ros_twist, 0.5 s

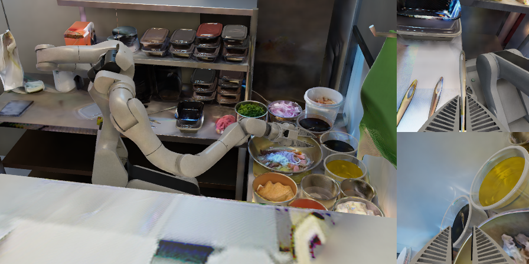R 805 -79 154, 92 9 -39, -29 -53 -80, 31. L 33 341 67, 59 -34 -74, -33 -93 16, 7. Camera 105 -1482 1219, 11 82 -56, 99 -13 0

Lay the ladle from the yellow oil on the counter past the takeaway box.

right_twist: {linear: {x: 0.023, y: -0.004, z: -0.009}, angular: {x: -0.01, y: 0.00, z: -0.07}}
right_gripper: {position: 0.032}
left_twist: {linear: {x: -0.005, y: 0.019, z: -0.007}, angular: {x: 0.03, y: 0.03, z: 0.04}}
left_gripper: {position: 0.000}
